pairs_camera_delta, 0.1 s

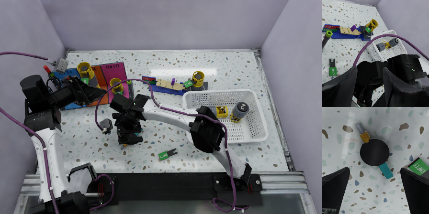R -131 117 961, -38 55 74, -32 -83 45, 85. L -215 -59 755, 71 -51 48, 61 11 -78, 45. Camera 967, 0 -49 -87

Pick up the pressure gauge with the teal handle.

R: position x=-1 y=+8 z=+7 rotation rx=-1.0 ry=-1.9 rz=-1.0 grip=+1 | L: grip=-1
